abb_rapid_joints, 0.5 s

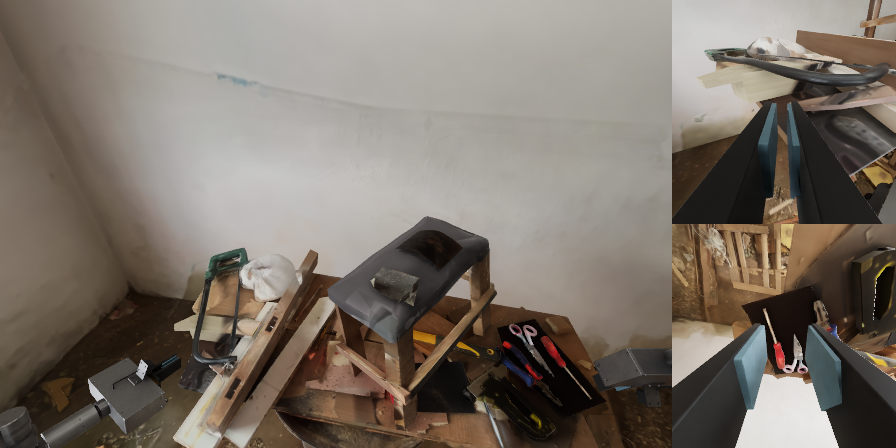R joints 123 -55 72 87 41 -92 11, 422 -568 132, 29 7 -95, -4 100 6, 30. L joints -98 -82 74 -57 -95 51 108, 522 398 33, 80 -54 -26, -56 -83 0, 6. Torso joints 214. Base. Camera 64 2 769, 82 -1 -57, 0 -100 1
T_ROB_R: MoveAbsJ [123.0,-55.4,72.1,86.5,41.1,-91.9,11.5], vmax, fine, tool0;
T_ROB_R: g_MoveTo 29.7;
T_ROB_L: MoveAbsJ [-98.1,-81.7,74.0,-56.8,-95.4,50.9,107.5], vmax, fine, tool0;
T_ROB_L: g_MoveTo 6.5;
Set_torso [213.7];
Set_base [0.0,0.0,0.0];

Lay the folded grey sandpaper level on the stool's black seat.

T_ROB_R: g_MoveTo 29.9;
T_ROB_L: MoveAbsJ [-98.2,-81.7,74.0,-56.7,-95.4,50.9,107.6], vmax, fine, tool0;
T_ROB_L: g_MoveTo 6.7;
Set_base [1.2,8.1,-0.6];
